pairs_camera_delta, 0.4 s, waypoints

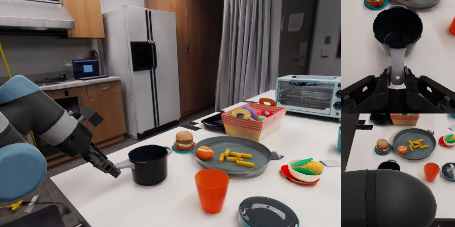R -156 147 559, 53 67 53, 56 20 -81, 22. Camera 356, -5 -96 -27

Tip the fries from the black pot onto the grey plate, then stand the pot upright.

position x=+0 y=-11 z=-3 rotation rx=+0.0 ry=+0.0 rz=-0.1 grip=+63
